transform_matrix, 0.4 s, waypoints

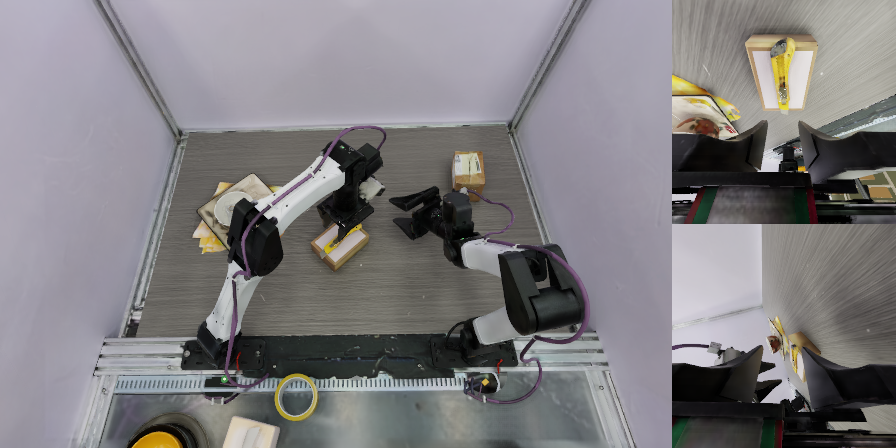R 349 -143 105, 76 50 -42, -36 -22 -91, 63. L 288 23 120, 0 0 -100, -74 -67 0, 50. Camera -178 -1 944, 50 3 -86, -1 -100 -3
right matrix: 0.545 -0.358 0.758 0.349 -0.838 -0.221 0.498 -0.143 -0.010 -0.907 -0.420 0.105; gripper: 0.063
left matrix: 0.671 -0.741 0.005 0.288 -0.741 -0.671 0.001 0.023 0.003 -0.004 -1.000 0.120; gripper: 0.050

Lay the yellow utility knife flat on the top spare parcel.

right matrix: 0.538 -0.358 0.763 0.349 -0.843 -0.223 0.490 -0.143 -0.005 -0.907 -0.422 0.104; gripper: 0.064
left matrix: 0.664 -0.748 0.013 0.289 -0.748 -0.664 -0.008 0.023 0.015 -0.005 -1.000 0.124
